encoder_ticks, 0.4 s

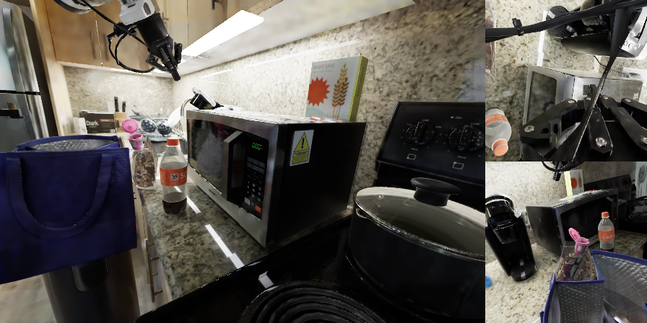R joints -10 -1 26 -104 -3 137 110, 671 186 395, 55 11 -83, 84 -6 54, 4. Camera 311 -464 316, 71 65 -28, 69 -73 5
1937,2033,2342,864,2010,3608,3300,4

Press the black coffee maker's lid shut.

1988,2151,2355,967,1822,3719,3462,4
